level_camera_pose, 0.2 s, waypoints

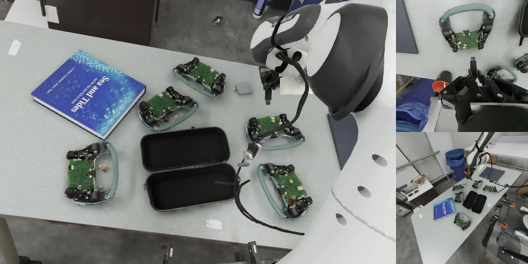R 350 761 694, -5 97 24, -99 -1 -17, 18. Camera 888, 15 82 55, 98 -18 0
R587690423495597524401499483018

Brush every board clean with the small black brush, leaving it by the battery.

R591691418493597524403499477000
